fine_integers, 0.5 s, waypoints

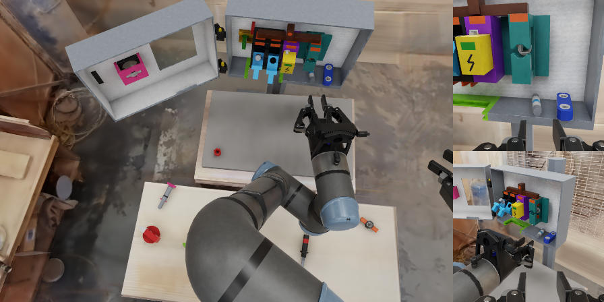R 448 -280 1215, 74 53 -41, 58 -82 0, 34. L 660 -105 1050, 98 7 -17, 7 -100 -1, 30. Camera 247 80 1769, 35 5 -94, 5 -100 -3
44822,-28045,121486,-22844,-7250,-14702,3430,65997,-10463,105034,-23670,-762,-19870,2988

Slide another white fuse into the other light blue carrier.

44821,-28044,121477,-22846,-7249,-14699,3401,73243,-10082,103787,-23654,-954,-19881,3000
